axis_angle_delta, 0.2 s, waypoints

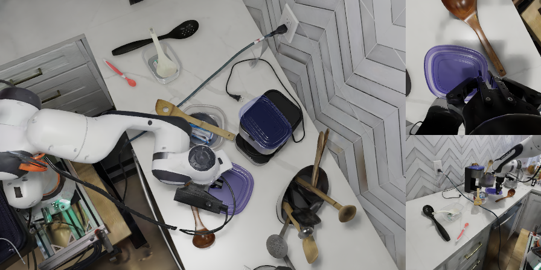R 454 -321 57, 0 -1 -100, -64 76 -1, 20. Camera 322 -525 1366, 16 25 -95, 84 -54 0

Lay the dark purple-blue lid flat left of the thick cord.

position: -1.1 3.3 6.7; rotation: 0.33 0.03 -0.94 2.1; gripper: 0.0
